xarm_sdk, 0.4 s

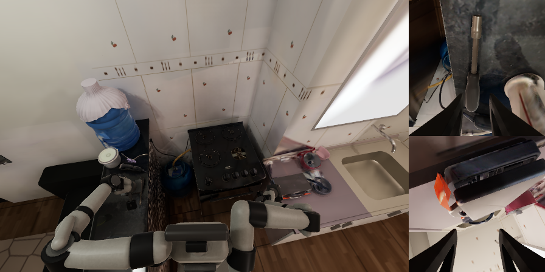R 321 -498 47, 32 -71 -63, 93 11 34, 44. L 292 360 216, 23 4 -97, -19 98 0, 26. Camera -104 -34 1159, 63 1 -77, -2 -100 -3
right.set_servo_cartesian([320.7, -497.8, 47.0, 151.2, 44.3, 76.0])
right.set_gripper_position(412)
left.set_servo_cartesian([291.5, 359.6, 215.7, -179.9, 13.6, -168.9])
left.set_gripper_position(250)

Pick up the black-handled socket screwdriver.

right.set_servo_cartesian([320.7, -497.9, 47.0, 151.3, 44.3, 76.0])
right.set_gripper_position(419)
left.set_servo_cartesian([288.1, 356.5, 210.0, -180.2, 13.1, -169.9])
left.set_gripper_position(261)
